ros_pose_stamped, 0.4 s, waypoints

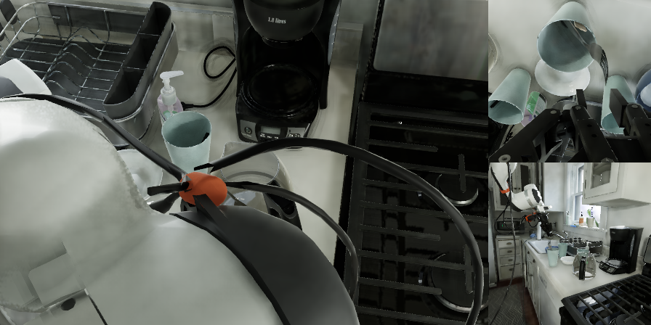R 620 95 231, 33 -23 -92, 36 93 -10, 31. Camera 3 9 906, 60 -21 -77, -35 -94 -2
pose: {position: {x: 0.6199, y: 0.0954, z: 0.2306}, orientation: {x: 0.171, y: 0.964, z: -0.085, w: 0.187}}
gripper: {position: 0.0306}

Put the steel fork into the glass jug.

pose: {position: {x: 0.6190, y: 0.1110, z: 0.2236}, orientation: {x: 0.202, y: 0.953, z: -0.073, w: 0.212}}
gripper: {position: 0.0302}
